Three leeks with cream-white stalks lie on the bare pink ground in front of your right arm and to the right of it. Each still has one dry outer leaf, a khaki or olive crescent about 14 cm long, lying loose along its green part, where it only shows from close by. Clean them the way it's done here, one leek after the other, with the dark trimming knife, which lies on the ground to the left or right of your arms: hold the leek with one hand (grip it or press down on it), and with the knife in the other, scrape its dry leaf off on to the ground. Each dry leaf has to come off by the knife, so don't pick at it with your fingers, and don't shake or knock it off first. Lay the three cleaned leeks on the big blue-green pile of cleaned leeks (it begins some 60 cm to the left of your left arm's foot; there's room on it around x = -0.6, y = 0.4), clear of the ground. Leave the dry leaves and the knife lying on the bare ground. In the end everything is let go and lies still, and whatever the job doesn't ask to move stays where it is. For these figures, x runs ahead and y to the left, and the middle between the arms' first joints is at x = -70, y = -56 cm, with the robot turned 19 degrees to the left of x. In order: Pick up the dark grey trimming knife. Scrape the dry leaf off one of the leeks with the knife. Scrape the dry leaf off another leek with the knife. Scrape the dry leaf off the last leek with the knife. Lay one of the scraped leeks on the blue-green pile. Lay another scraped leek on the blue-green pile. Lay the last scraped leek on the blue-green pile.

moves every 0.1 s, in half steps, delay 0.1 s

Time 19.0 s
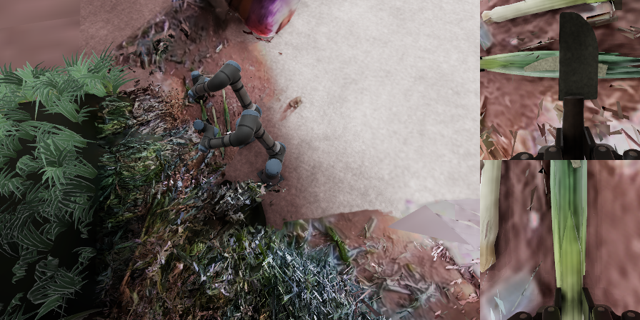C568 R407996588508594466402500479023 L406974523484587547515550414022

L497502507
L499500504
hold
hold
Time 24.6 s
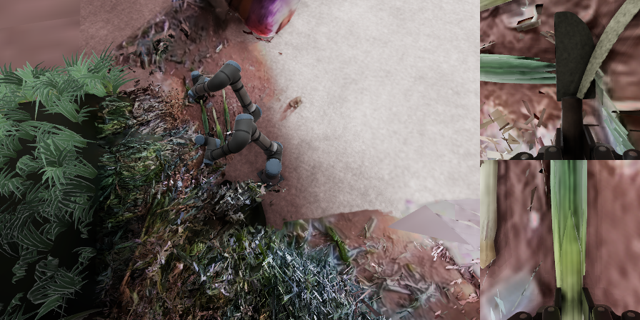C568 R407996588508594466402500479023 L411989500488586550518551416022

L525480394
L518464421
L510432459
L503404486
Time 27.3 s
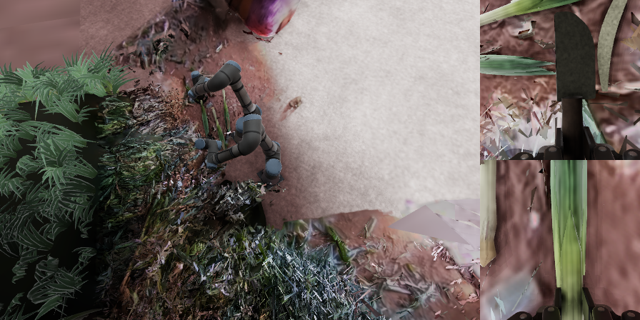C568 R407996588508594466402500479023 L414973486487586550518551416022

R500500500500500500529
R500500500500500500522
R500500500500500500508
hold
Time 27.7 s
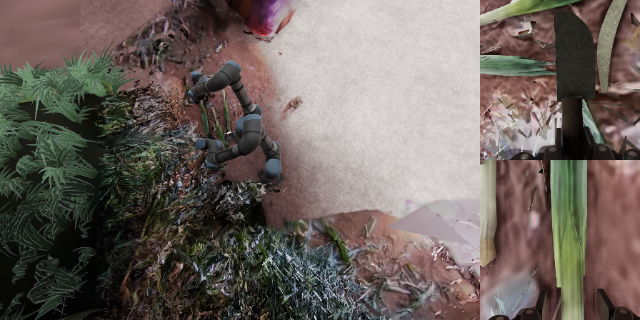C568 R407996588508594466402500479052 L414973485488586550518551416022

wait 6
R499478502
R500458506
R502420505
R504390506
R528382479502498501500
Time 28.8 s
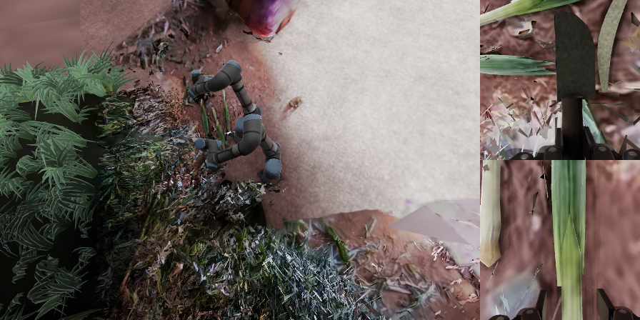C568 R408992589508594466402500479051 L414972485487586550518551416022

R548382450
R572412415502494501500
R592442386502492501500
R603466369500492500500
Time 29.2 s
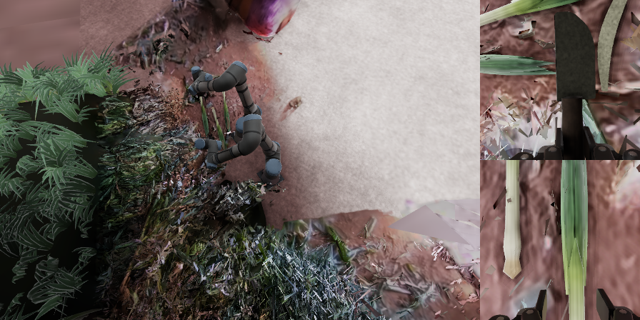C568 R412978584508594466402500478051 L414972485487586550518551416022

R610484358500492500500
R612492353500492500500
R613496351500492500500
R607498359502492501500
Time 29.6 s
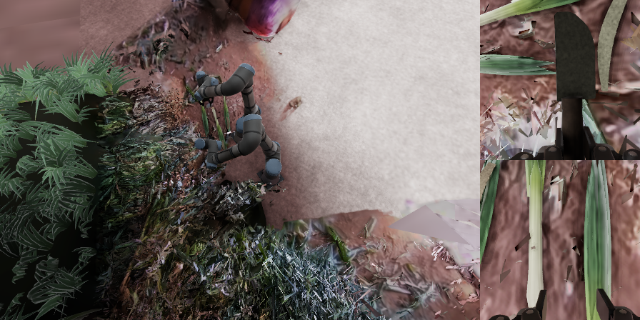C568 R425975567509594467403500475051 L414972485487586550518551416022

R601500368502492501500
R584502391
R568502411
R545502440
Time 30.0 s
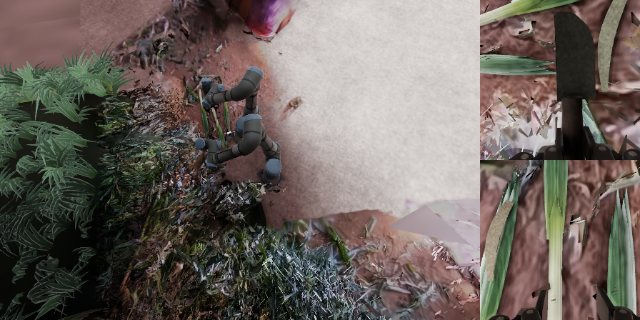C568 R437974551510594467404500472051 L414972485487586550518551416022

R527502463
R514500480
R508500490
R503500497
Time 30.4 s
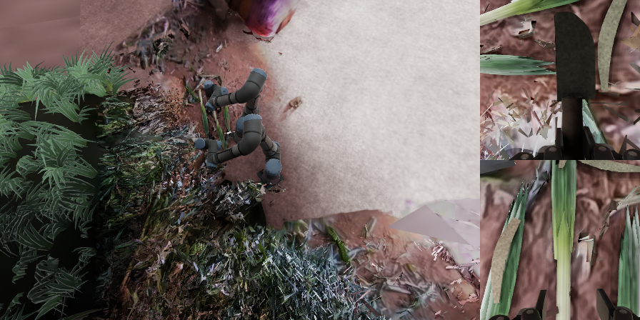C568 R441975546510594468404500471051 L414972485487586550518551416022

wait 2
R497500503
R497500503
R497500503
R497500503
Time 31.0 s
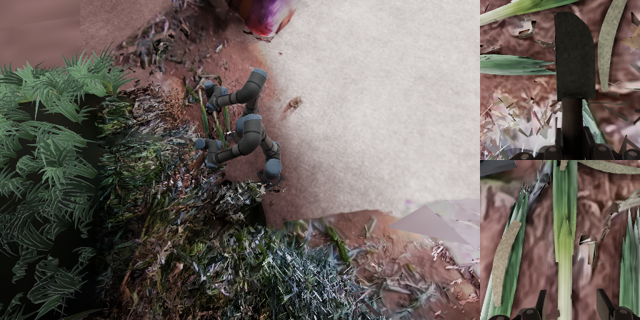C568 R442975545510594468404500471051 L414972485487586550518551416022

hold
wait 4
R505516493
R509534488
R514562480
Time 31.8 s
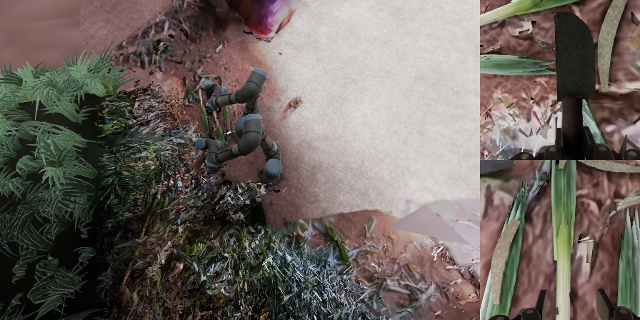C568 R441975545510594468404500471051 L414972485487586550518551416022

R520586471498502499500
R521588469
R519586469
R517576472
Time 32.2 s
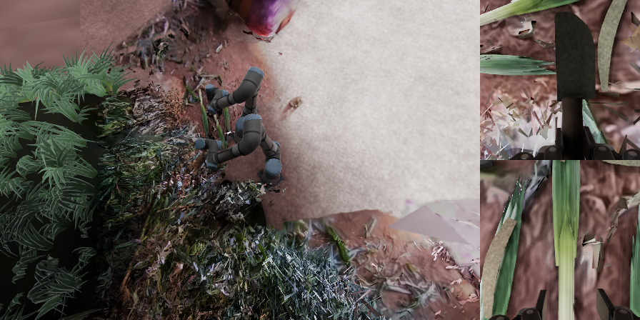C568 R443984543509594468404500471051 L414972485487586550518551416022

R514566475
R511558478
R510550480
R506536485
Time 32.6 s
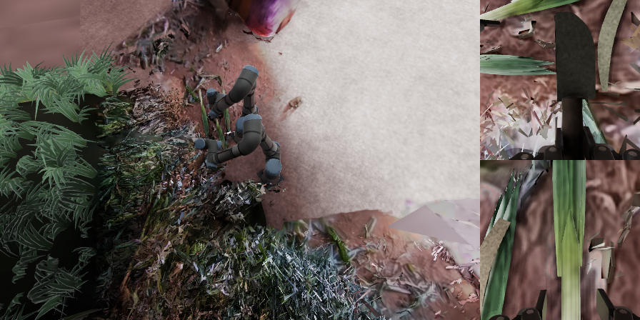C568 R444992540509594467404500472051 L414972485487586550518551416022

R504524489
R503514493
R502508494
R503504497500500500460
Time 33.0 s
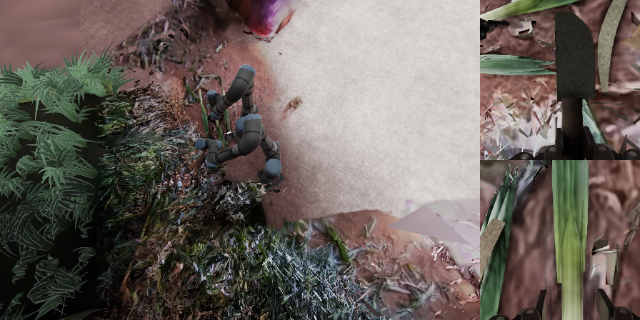C568 R445995539509594467404500472051 L414972485487586550518551416022

R503502499500500500460
R503500499500500500460
hold
R501500498500500500461
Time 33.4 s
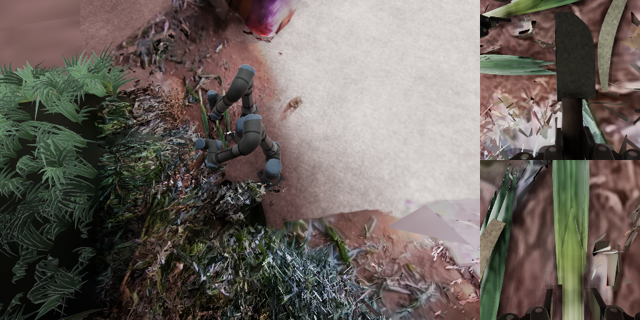C568 R445996539509594467404500472032 L414972485487586550518551416022

R500500500500500500475
R500500500500500500478
R500500500500500500478
R500500500500500500478
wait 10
R500496504
R501494509
R500494522
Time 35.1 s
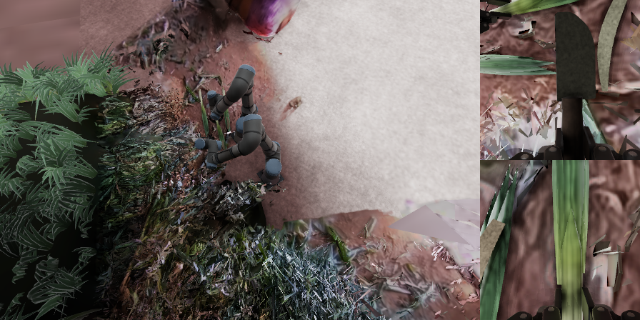C568 R445996539509594467404500472023 L414972485487586550518551416022

R498492533
R494494549
R492494559500502500490
R487496572
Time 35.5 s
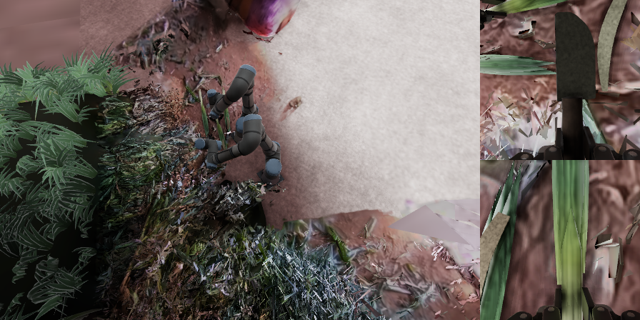C568 R445995542509594467404500472023 L414972485487586550518551416022

R486498580
R482498590
R482500596500504500490
R479500601
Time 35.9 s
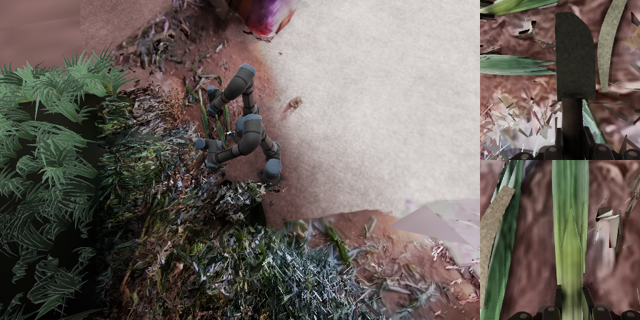C568 R444994551509594467404500472023 L414972485487586550518551416022

R479500603
R476502604 L511502515
R476502604 L521504528
R475502602 L544508556499498504490
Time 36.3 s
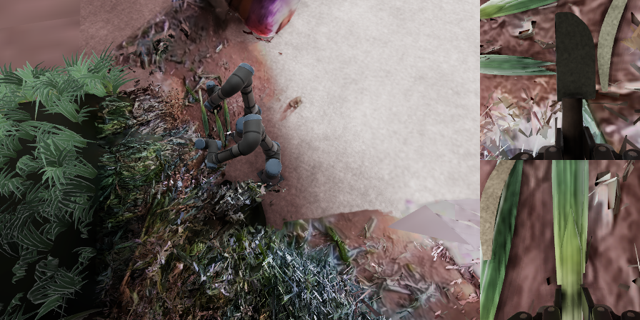C568 R441994563509594467404500474023 L414973486488586550518551416022

R474504599500502500490 L562510578
R475504591 L577510599498498506490
R477506586 L587510612497498507490
R479506576 L590512615497498507490
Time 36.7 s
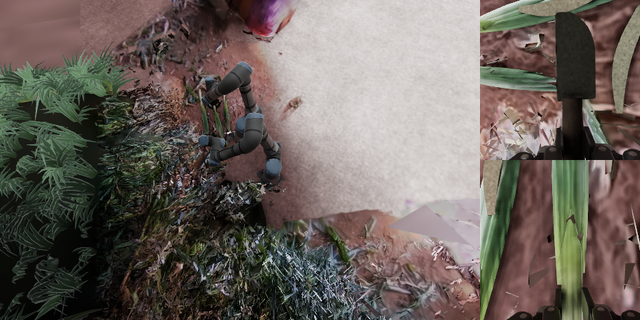C568 R438995574509594466403500474023 L421974494486586549518551416022

R481506565500502500490 L592512616497496507490
R482508551 L579510600498496506490
R485508539 L566508584498498506490
R490508526 L546504557
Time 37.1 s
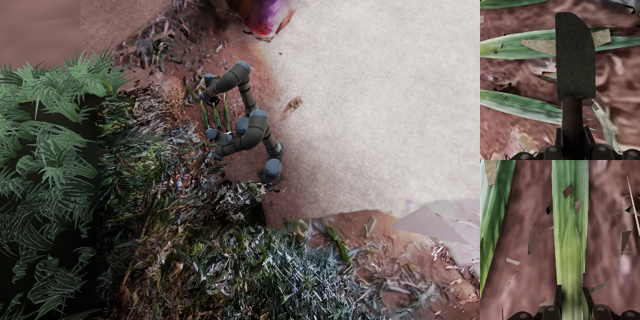C568 R435996582509594466403500475023 L431976508483586548518550416022

R493506517 L529502535
R494504515 L516502519
R500500500500500500490 L500500500
L500500500
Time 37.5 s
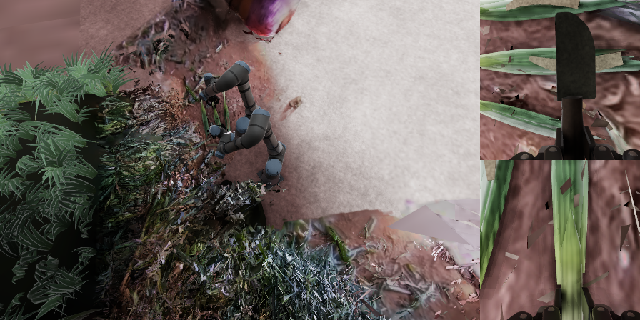C568 R435996583509593465403500475023 L436976513482586547517550415022

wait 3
L495504517
L491508535
L487512561
L481514581501500498490
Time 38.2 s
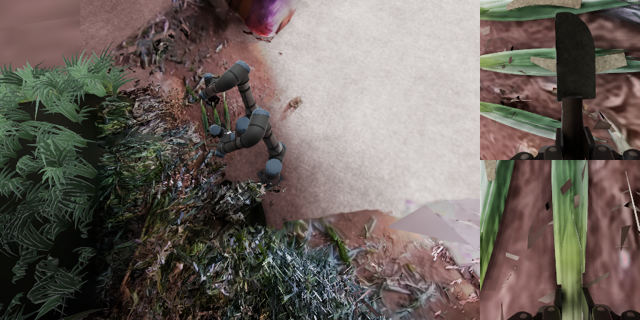C568 R435996583509593465403500475023 L436977514482586547517550415022

L480518593
L479518601
L478520605
L480520606501500498490
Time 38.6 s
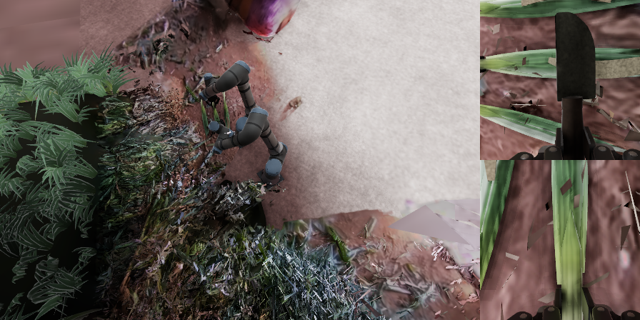C568 R435996583509593465403500475023 L433979525483586547518550415022

L478520605
L480520606
L483518592499498497490
L486516580
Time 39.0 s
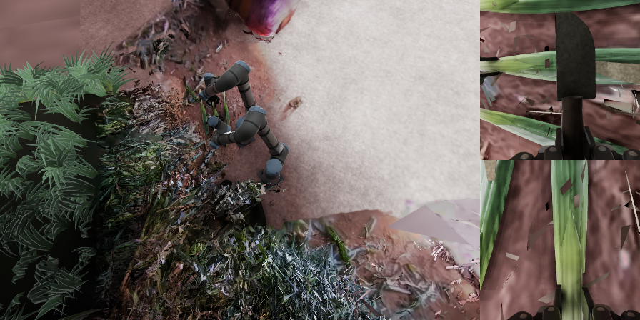C568 R435996583509593465403500475023 L431981537483586548518550415022

L489512556
L492508536
L495504519
L498502510
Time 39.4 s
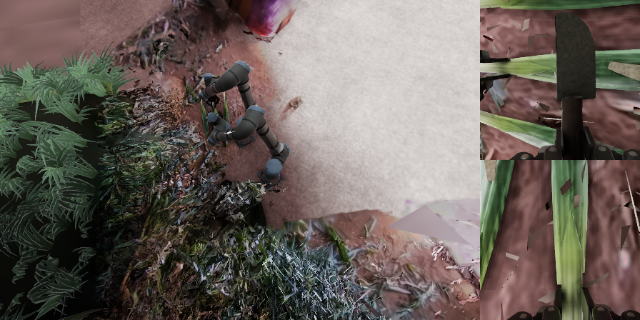C568 R435996583509593465403500475023 L429983545483587547519550415022

L498500506
hold
hold
hold
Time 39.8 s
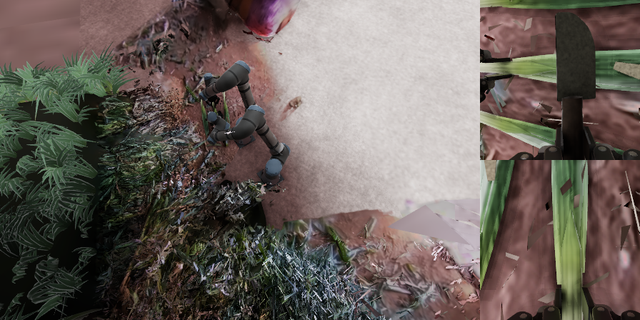C568 R435996583509593465403500475023 L429983546484587547519550415022

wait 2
L498508499
L497518503
L495526502502502501490
L492530503
L494528500
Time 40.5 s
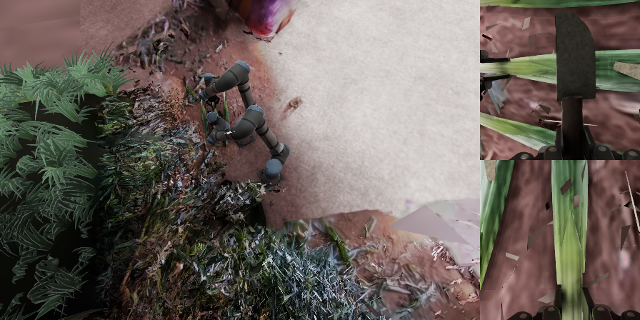C568 R435996583509593465403500475023 L429985546484587547519550415022

L496526494
L500520483
L505516472
L511512457
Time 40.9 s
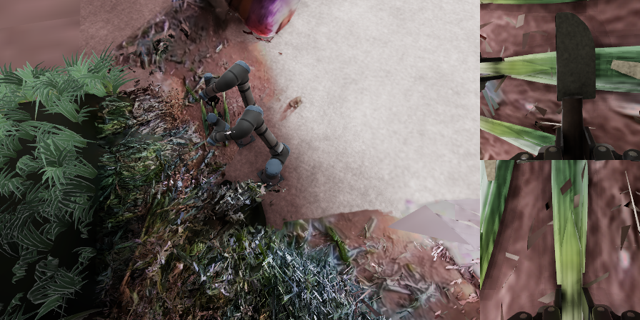C568 R435996583509593465403500475023 L429988546484586548518550415022

L514508443
L517500423
L523500404
L527500388
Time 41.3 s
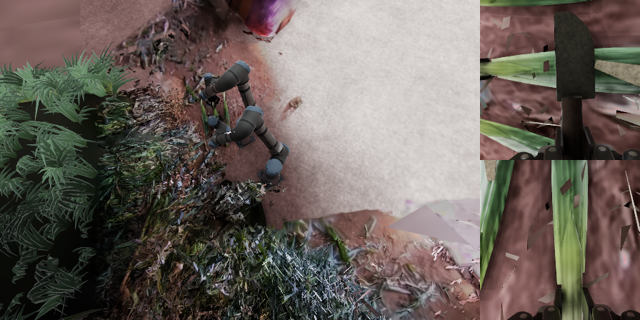C568 R435996583509593465403500475023 L430989539484586548518550415022

L531498379
L531498372
L532498369
L532498369
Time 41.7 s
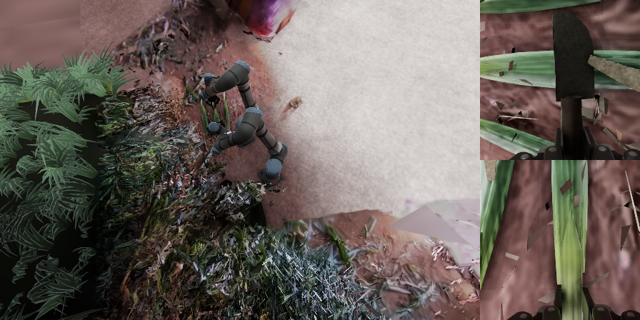C568 R435996583509593465403500475023 L434990525484586548518550415022

L533498367
L535498368
L535496368
L535496368
